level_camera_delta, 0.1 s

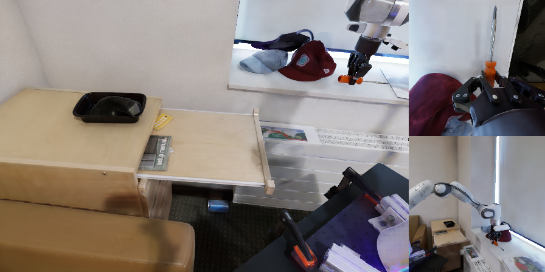R 607 401 878, -1 100 0, -11 0 -99, 30. Camera 480, 4 64 77, 100 -6 0

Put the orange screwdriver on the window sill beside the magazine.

R505515507500500499470
